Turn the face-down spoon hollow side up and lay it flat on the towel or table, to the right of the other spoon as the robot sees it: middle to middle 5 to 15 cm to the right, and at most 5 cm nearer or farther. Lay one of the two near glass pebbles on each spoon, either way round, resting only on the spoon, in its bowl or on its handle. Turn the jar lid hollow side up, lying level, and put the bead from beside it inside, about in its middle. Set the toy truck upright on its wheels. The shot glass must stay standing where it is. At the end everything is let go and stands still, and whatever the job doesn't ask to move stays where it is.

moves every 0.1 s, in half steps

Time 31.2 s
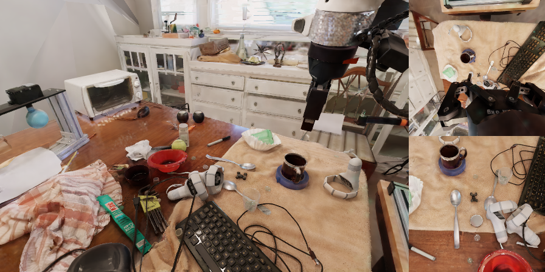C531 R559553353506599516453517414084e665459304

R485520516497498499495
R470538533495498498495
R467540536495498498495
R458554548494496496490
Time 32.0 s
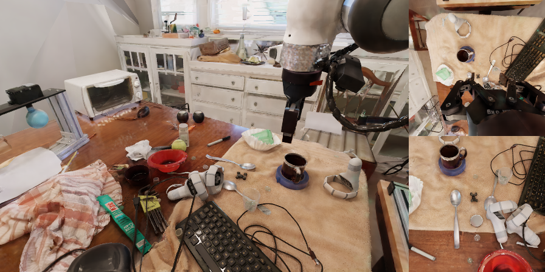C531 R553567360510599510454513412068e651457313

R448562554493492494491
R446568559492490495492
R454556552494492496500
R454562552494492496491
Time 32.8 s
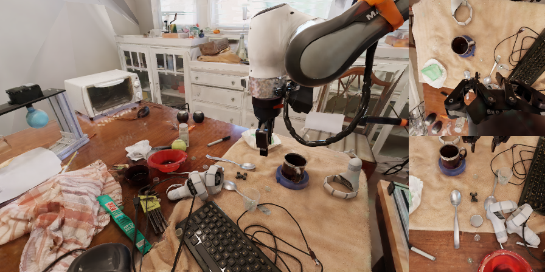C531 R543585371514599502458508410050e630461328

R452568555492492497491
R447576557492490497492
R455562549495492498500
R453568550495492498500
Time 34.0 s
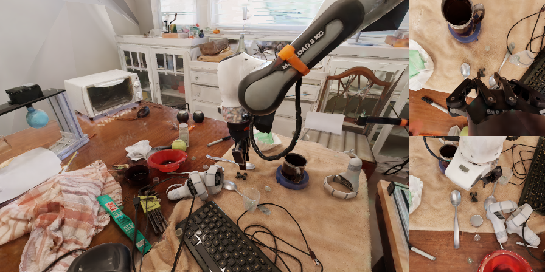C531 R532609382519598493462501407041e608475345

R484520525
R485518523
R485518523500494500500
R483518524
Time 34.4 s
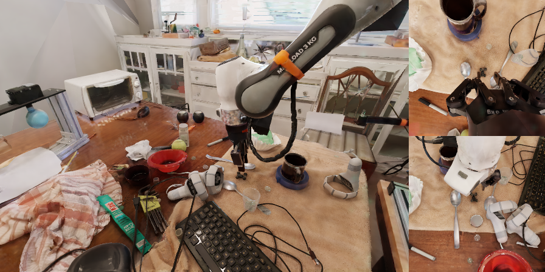C531 R532612383519598492463500407041e607477346

R484514521
R486508520
R488504520
R490500519
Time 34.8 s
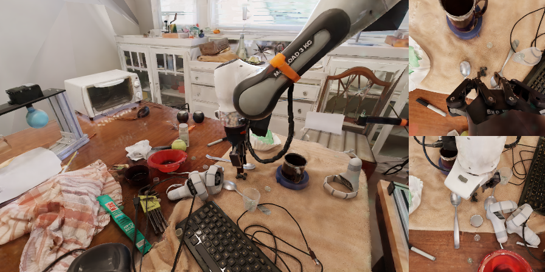C531 R531613384520598492463500407041e606478347

R492500518
R492500518
R493500515
R495502510
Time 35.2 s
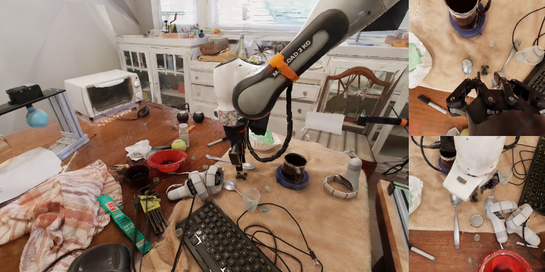C531 R530613386519598493464500407041e605479347

R498502505
hold
hold
hold
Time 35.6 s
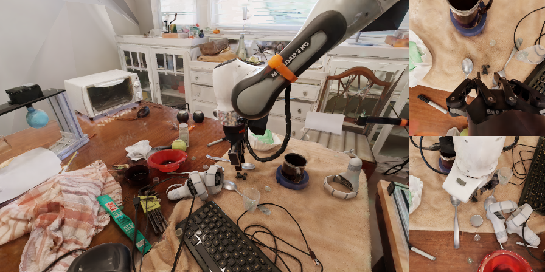C531 R530613386519598493465500406041e605479348

hold
R503504497503504507500
R505510496506506515500
R508518493509510524500
R519524488512514532500
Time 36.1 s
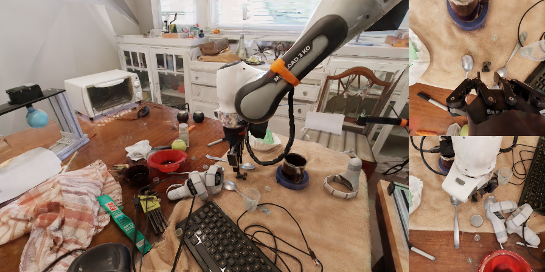C531 R528616387512599496464500407041e605479348

R526524484510516526500
R529522480507514519500
R527516481504512511500
R520512484503512507500
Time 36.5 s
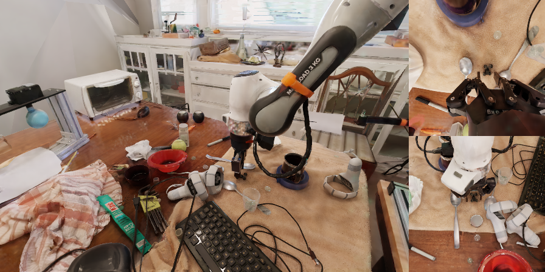C531 R529622387502600499462500408041e607478348

R516504485502510506500
R515504488501510504500
R513508489501508504500
R512506491501508502500
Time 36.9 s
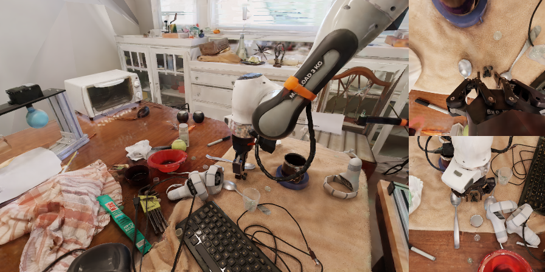C531 R530623386501600500461500408041e607478348

R512510491501508502500
R510514492501508502500
R507514491501508502500
R507512491501508502500
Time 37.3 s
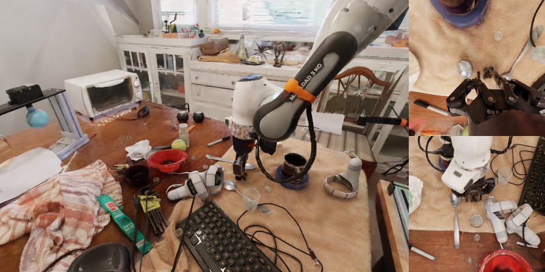C531 R530624386500600500461500408041e606479348

R507506491501508502500
R508502493501508502460
R508500493501508502460
R508500493500508500462
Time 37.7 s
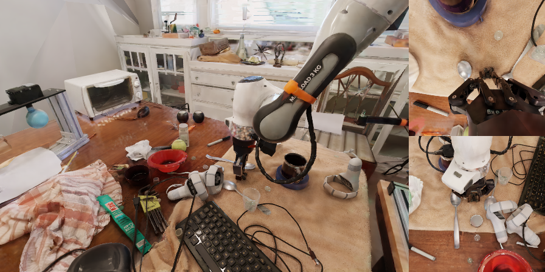C531 R530625386500600500460500408028e606479349

R510500492500506500471
R508502488500504500475
R508502488500502500475
R508502488499500498475
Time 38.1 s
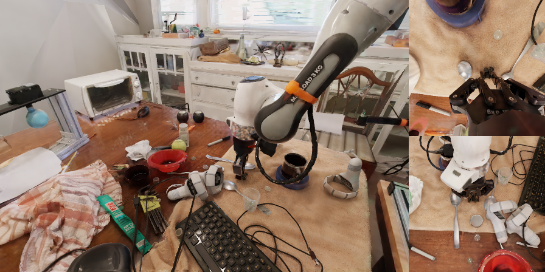C531 R530625386499600500458500409025e606479349

R509502490
R507502491
R506502493
R505504496
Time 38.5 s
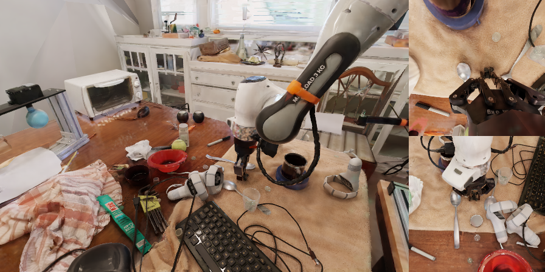C531 R531624385499600500458500409025e607478348

R504504499
R504504500
R503504501
R503502501
R503502501
R503502501
R503502501
R503502501
R503502501
R503502501
R503502501
R503502501
R503502501
R506478504499506498490
R508452505499512498490
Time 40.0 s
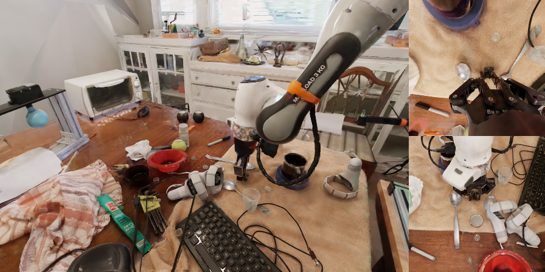C531 R531624385500600500457500410025e607477347

R526422518499526498490
R535396529501538502490
R546390542501544504490
R557394549502544506490
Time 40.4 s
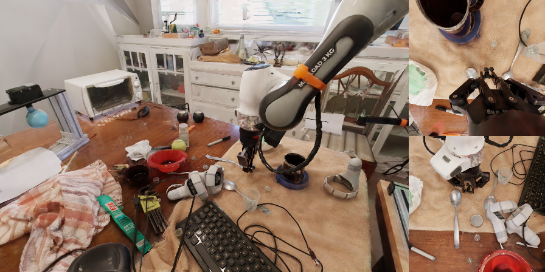C531 R538616388503600499442501418025e612473345

R551414543502538506490
R556432545502538506490
R558442546502538506490
R551452543502534506490
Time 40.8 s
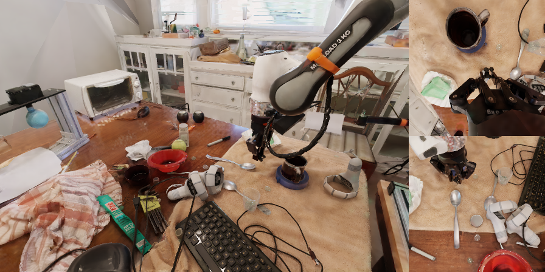C531 R548609394503600499428502431025e619468342

R556456547502536506490
R561458552503538507490
R553460548503534507490
R556464551503536507490
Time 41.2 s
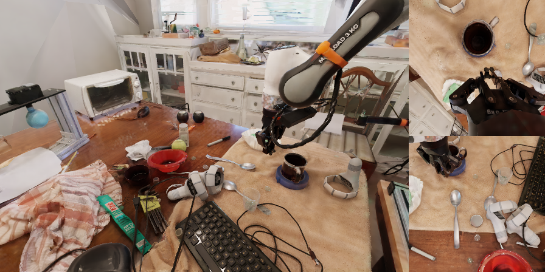C531 R558607401503600499416502445025e624466341

R557466555503538507490
R549470550503534507490
R553474555505536507490
R556478556505538507490
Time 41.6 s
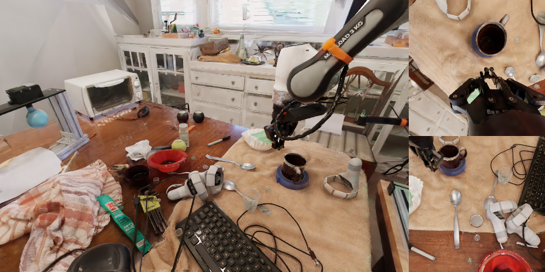C531 R569606407504600498408503461025e628465341

R548478552505534507490
R552482557505536507490
R553486561505538509490
R546486558505534509490
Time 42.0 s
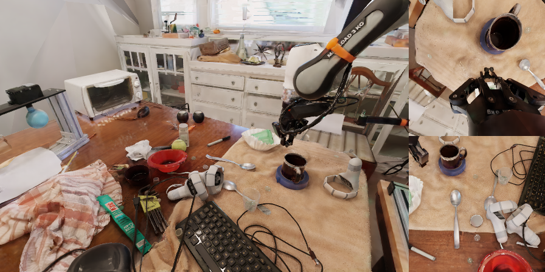C531 R580607413504600497402503479025e630465343

R549492561507536508490
R550498564507538508490
R543500561509534507490
R545508566509536507490
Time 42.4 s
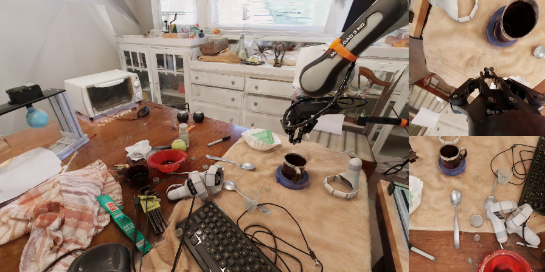C531 R589608417504600496400504495025e632465344

R546518570509538507490
R540520566509534507490
R542530570509536507490
R539534569508536505490
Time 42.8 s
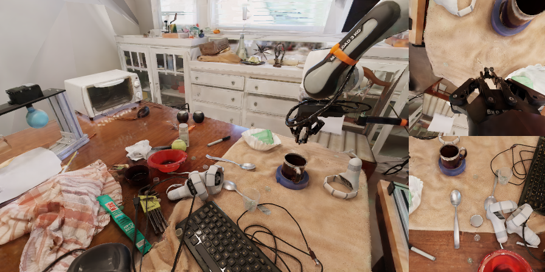C531 R599613423503600496401503515025e632466348

R534536566508534505490
R517524560508524505490
R504524556510518505490
R495522553510516505490
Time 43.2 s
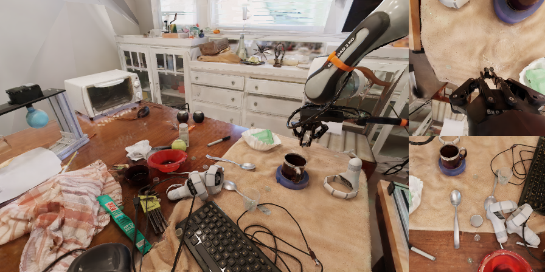C531 R604618426503600496404504527025e630468352

R492522552510516505490
R494522552508514505490
R494518552508512505490
R491510550508508505490
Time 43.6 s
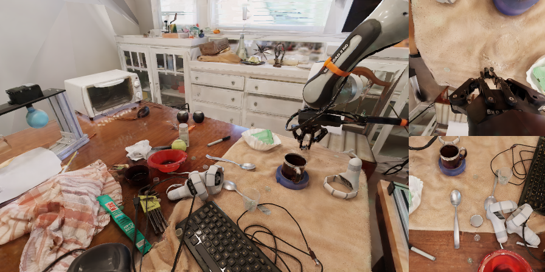C531 R606622427503600496406504534025e628471355

R488508547508506505490
R485508544510504505490
R483510545510502505490
R482512543508502505490
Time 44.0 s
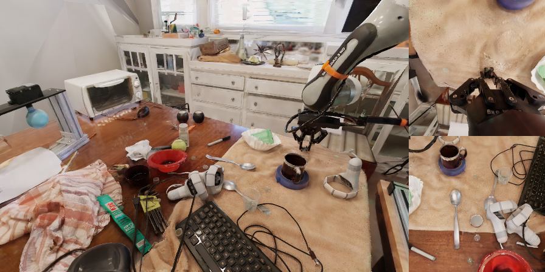C531 R607625427503600496407504535025e627472357

R482506541508502505490
R480502542508500505490
R482498541509500507514
R482498541509500507509
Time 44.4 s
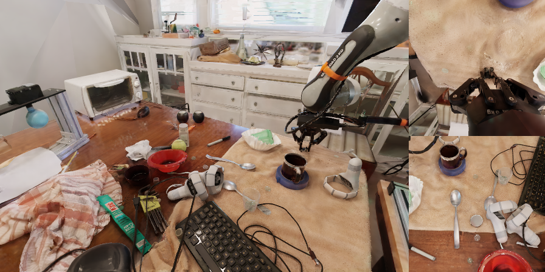C531 R607625428503600496407504536028e627473357

R481498539509500507509
R481498539508498505500
R483496534506498504500
R488498524
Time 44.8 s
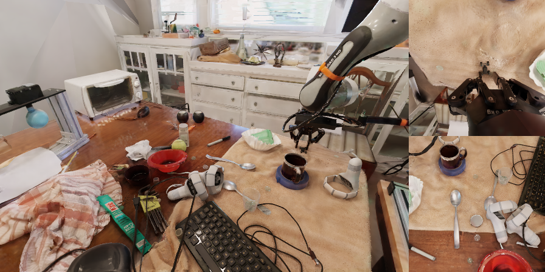C531 R605625432501600499407501537034e627474359

R494498513
R500498504
hold
R501498497
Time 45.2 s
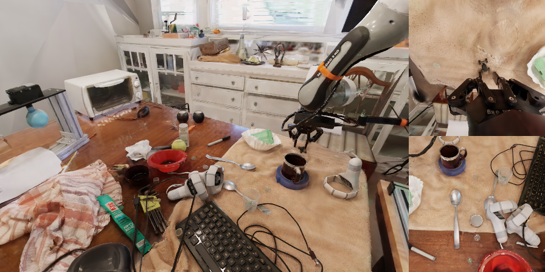C531 R604625433500600500407501536034e627474359

R500498496
R500498496
R500498496
R500498496
R500498496
R500498496
R500498496
R500498496
R500498496
R500498496
R500498496
R500498496
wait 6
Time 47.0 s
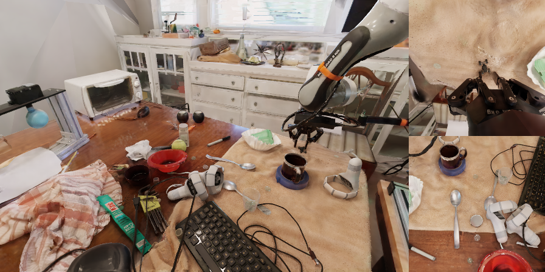C531 R604625433500600500406501535034e627474359

hold
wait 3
R501478502
R501454502
R502450499487496501500
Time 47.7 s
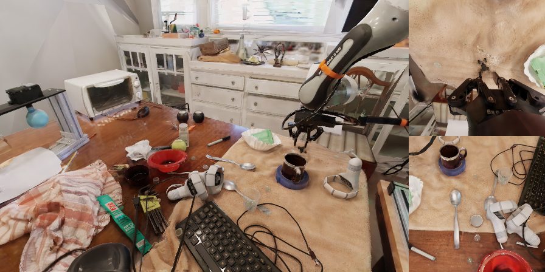C531 R604623433500600500406500535034e628473358

R504454494473492502500
R506462498460488502500
R506472510452484503500
R503480518448484505500
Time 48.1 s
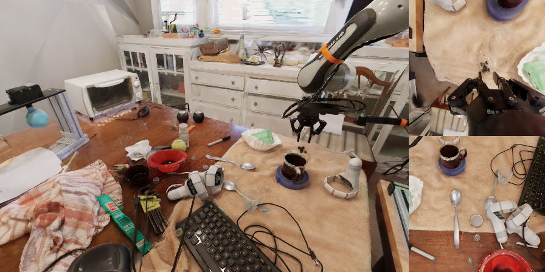C531 R605615430499598482405505530034e630472357

R499490524446482506500
R496502529445482508505
R495510532443482509505
R496516536443484509505
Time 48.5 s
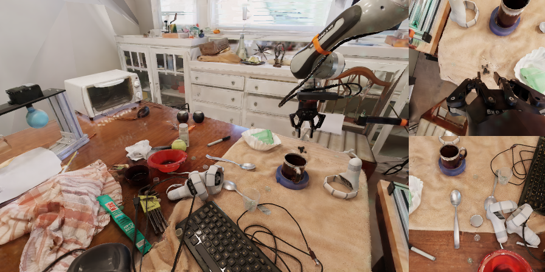C531 R605611430498592460403507521039e630476364

R497518537444484511500
R498522539444486511500
R498524539445486513500
R498530535443486513500
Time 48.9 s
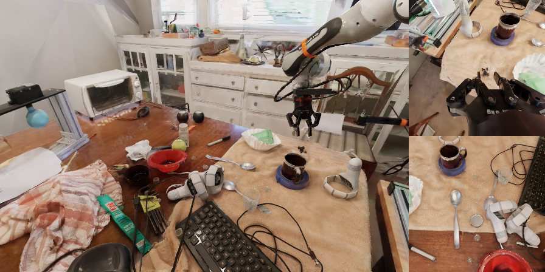C531 R605611431497575434401506511040e629492379

R499534530443488513500
R500536523449490513500
R502536521457492510500
R503530520471494507500
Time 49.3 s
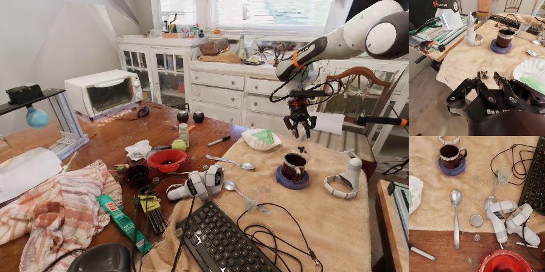C531 R604613432496557418400501505040e630511390

R504522522484496504500
R504516522492498501500
R505508518
R506506515
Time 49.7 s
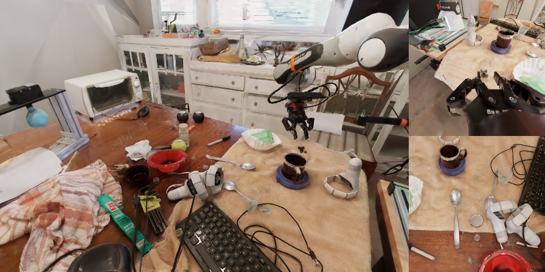C531 R604614433497554416400499503040e630519392

R509506512
R509510512
R507508512
R502502512
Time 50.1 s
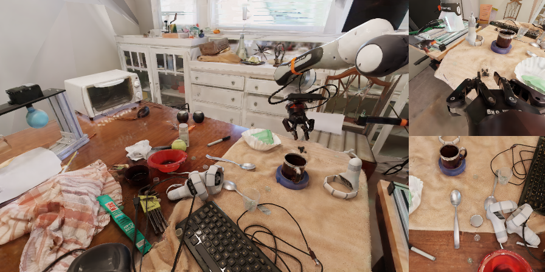C531 R605616433496552415400499504040e631522393

R499496509
R498494505
R500494500
hold
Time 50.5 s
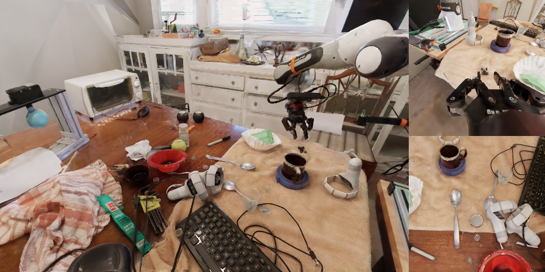C531 R604616435496553415400499504040e631524394

R502500495
R502500495
R500500496
R500500496
R500498496
R500500496
R500498496
R501498497
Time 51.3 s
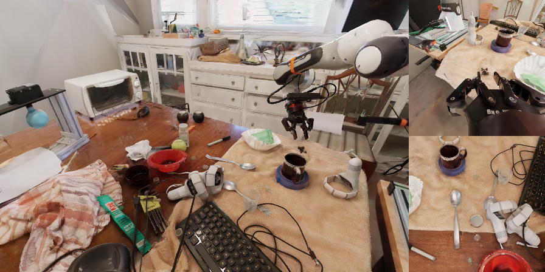C531 R604616434497553415400500504040e631523394

R501498497
hold
hold
hold
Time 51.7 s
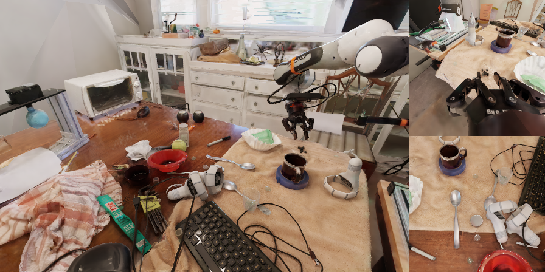C531 R604615434497552415400500504040e631523393

hold
hold
R501504502
R501506504
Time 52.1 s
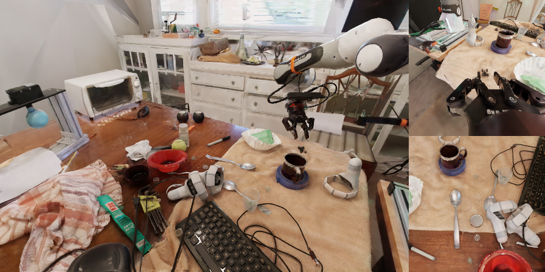C531 R604615434497552415400500504040e631522393

R501506504
R501504502
hold
hold
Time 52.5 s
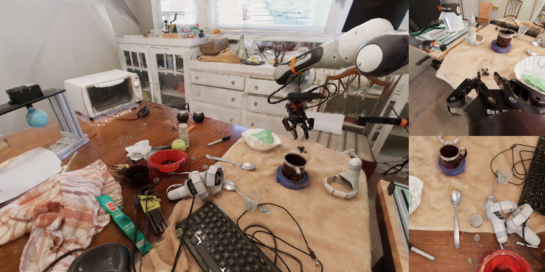C531 R605615434497553415400501504040e631522393

hold
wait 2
R499512487
R499522475501502502500
R499524470
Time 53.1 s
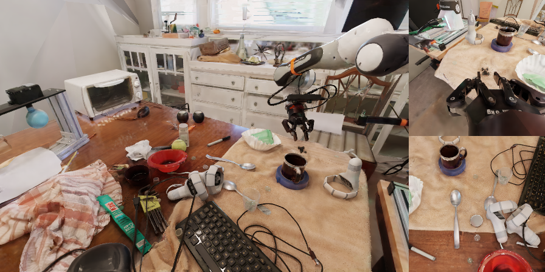C531 R604618433497553415400501504040e631521393

R498522467
R499516468499502503500
R498514473
R498510477
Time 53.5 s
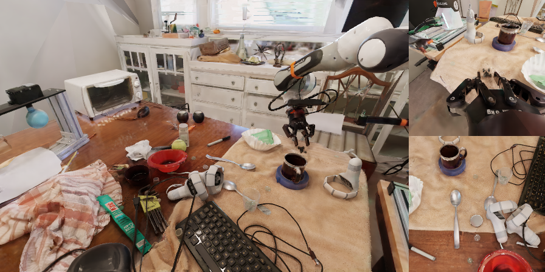C531 R605621429497553415400502505040e630519392

R497510482
R497512486
R496514491
R495514493
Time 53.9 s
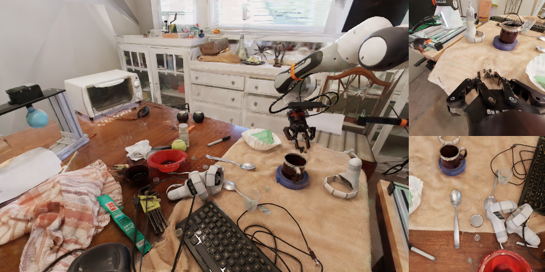C531 R605624427497553415400502505040e630518392

R494510496
R493506498
R494504500500502504460
R494502500500502504461
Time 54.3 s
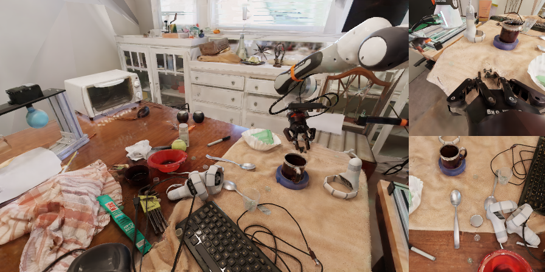C531 R605624427497553415400502505033e630518392

R494502500500502504463
R494502500500502504471
R493502498500502504476
R494502500500502504476
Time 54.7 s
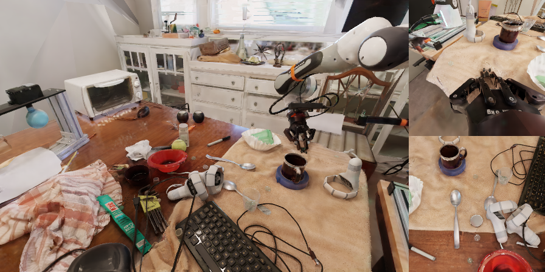C531 R605624427496553415400502506024e630518392

R496502500500500504476
R496502500
hold
hold
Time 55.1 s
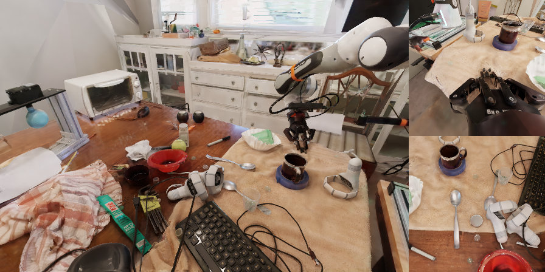C531 R604624427495553415400500506024e630518392

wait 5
R498488501501502504490
R496474501501506508490
R491456504505512518490
R489438504506516526490
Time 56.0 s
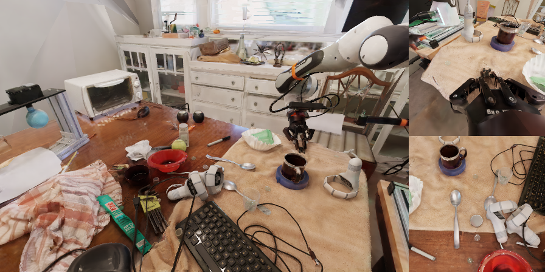C531 R603623427490554416400495508024e631516392

R491430504506516526490
R492430501504516526490
R495448498508494544490
R497466493513472561490
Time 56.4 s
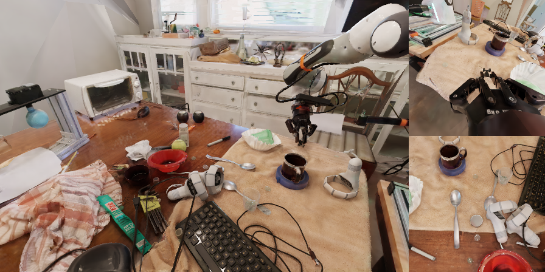C531 R601616429479554418403478510024e635510390

R499480492521450584490
R502486493527438599490
R507488495530430606490
R511486496531426610490
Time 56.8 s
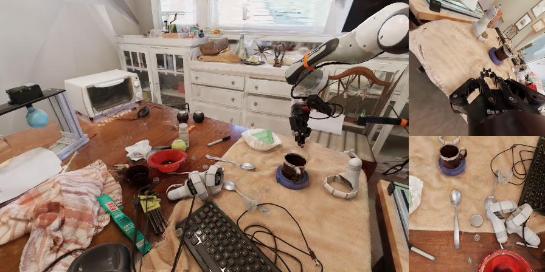C531 R600616428476553419427435479024e639509391

R513486499534424611490
R513486499535422613490
R513488501535422613490
R511490502535422613490
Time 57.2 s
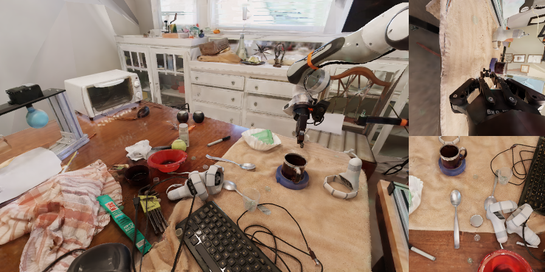C531 R600615427476553418487415449024e644509391

R511492502534422616490
R512496504534422616490
R510498505534424616490
R511500506534424616490
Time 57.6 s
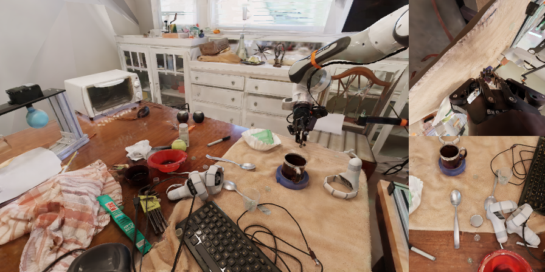C531 R600614427477553418554437444024e649509392

R511500506531430608490
R511498506529434598490
R504508509522460575490
R496516512517484556490
